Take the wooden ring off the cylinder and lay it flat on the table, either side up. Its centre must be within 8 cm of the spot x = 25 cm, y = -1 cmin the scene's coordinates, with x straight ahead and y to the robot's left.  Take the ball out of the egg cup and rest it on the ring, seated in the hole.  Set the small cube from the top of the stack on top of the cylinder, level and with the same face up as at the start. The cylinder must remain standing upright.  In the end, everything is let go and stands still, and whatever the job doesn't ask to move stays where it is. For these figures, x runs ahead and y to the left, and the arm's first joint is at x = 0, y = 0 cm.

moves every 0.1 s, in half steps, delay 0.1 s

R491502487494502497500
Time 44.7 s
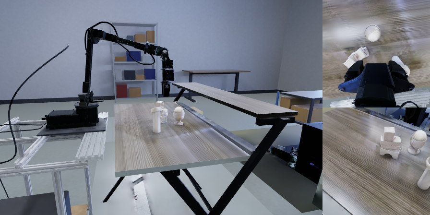C514 R504537455503600498491502600056

R481498479490506492500
R475498469481510488500
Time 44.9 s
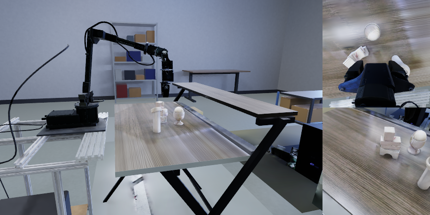C514 R503539454503600495490506599056

R475494463475514485500
R475496466475512485500
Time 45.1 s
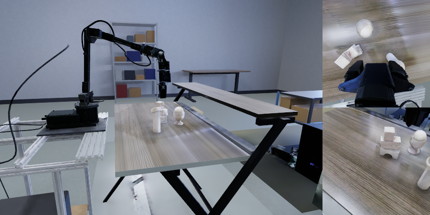C514 R500539449507599485495516599056

R476498470477510483500
R476500470477512483500
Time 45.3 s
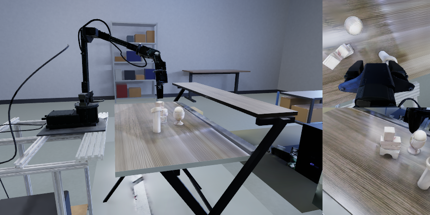C514 R498539445511596475500525597056

R476500470477512483500
R487498485488506489500
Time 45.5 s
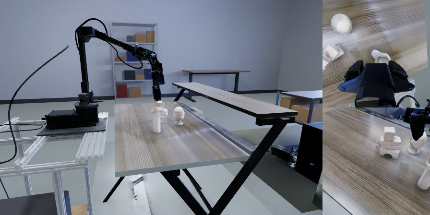C514 R495540441514593465507535594056

R492504491490504492500
R494506487489504491500
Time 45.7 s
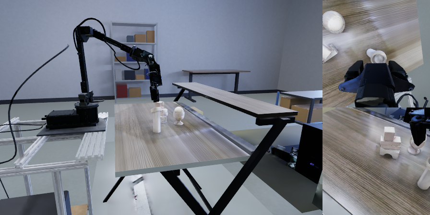C514 R494540439516591461508538592056

R489508488490504492500
R496504493495504491500
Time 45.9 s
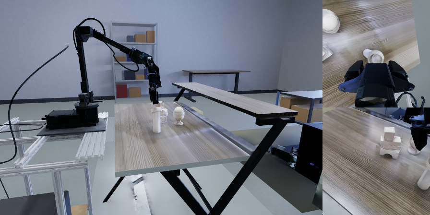C514 R493542437516589457510542590056

R499506499
R500508500
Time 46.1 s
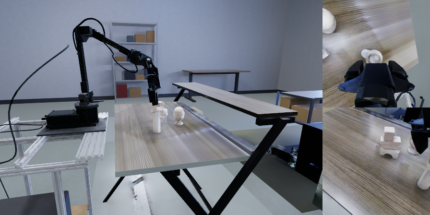C514 R493542437517588456510543590056

R501510499501502499500
R502512496
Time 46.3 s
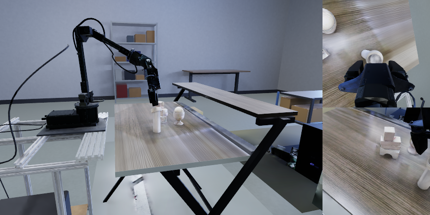C514 R493543437518588456510542590056

R502512496500504500500
R501508499
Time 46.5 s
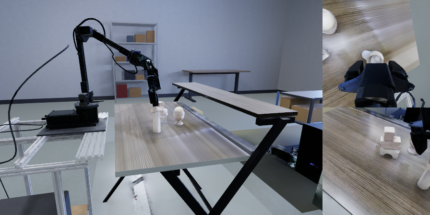C514 R494544437518588456509543590056

R499504501
hold
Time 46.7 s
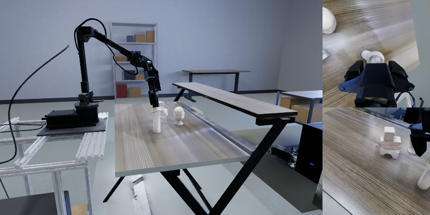C514 R494545437517588456509543590056

hold
hold
R501504499
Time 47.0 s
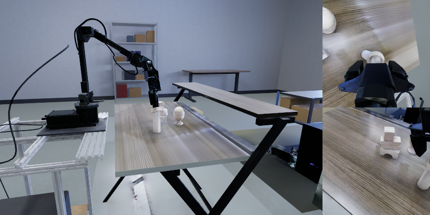C514 R494545437517588456510543590056

R503508494
R505514493500502497500
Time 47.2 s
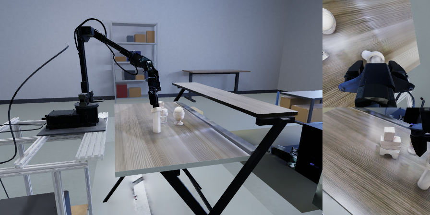C514 R494545437518588456510543590056

R503520492
R502518490
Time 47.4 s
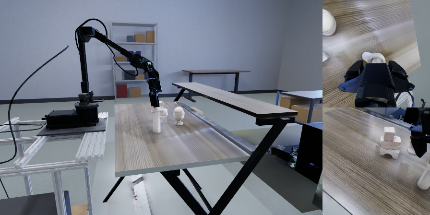C514 R495547437519588456510543590056

R502514490501502499500
R502510493
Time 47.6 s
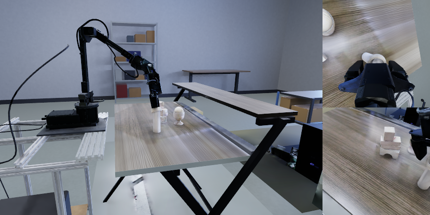C514 R495548436519588456510543590056

R500508494
R499504496500502497460
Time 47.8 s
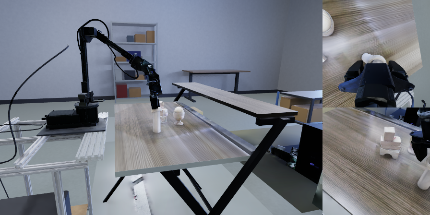C514 R495549436519588456510543590056

R499502496500502500460
R500502497500502500460
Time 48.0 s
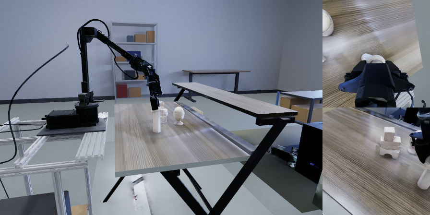C514 R495549435520588456510543590041

R500500497501502499460
R500500497500502500460
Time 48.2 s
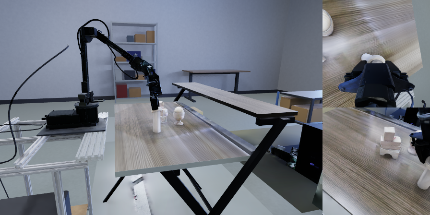C514 R495549435520588456510543590041

R499500499500502500460
R503490503500502497490
R503480506502502496490
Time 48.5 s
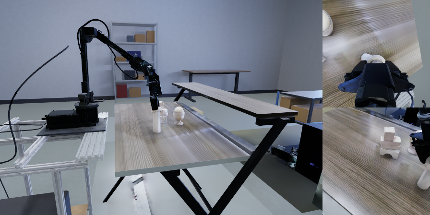C514 R495549435520588456511543590041

R501472507
R500466508501498499490
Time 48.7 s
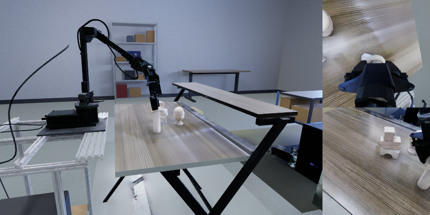C514 R495548435520587455511543590041

R501460510
R501462513
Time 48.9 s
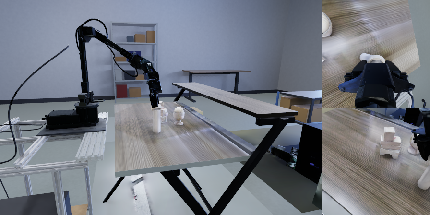C514 R495545435520587455512543589041

R501474510
R501488507
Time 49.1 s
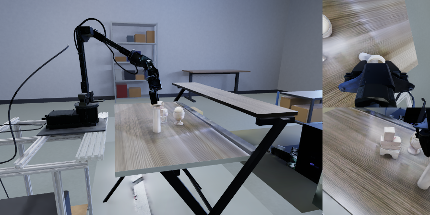C514 R495542435520587455513543589041

R500494508
R500494508
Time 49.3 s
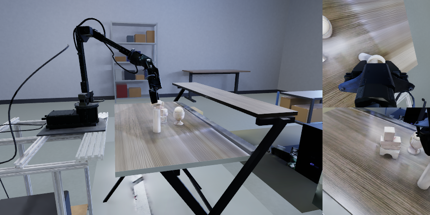C514 R495542435520587455513543589041

R501494507
R501494507
R501494507
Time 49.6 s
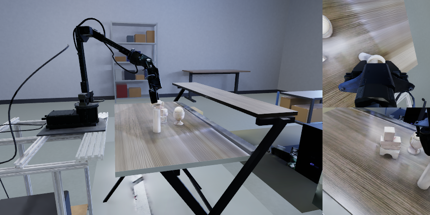C514 R495542435520587455513543589041

R500498506
hold
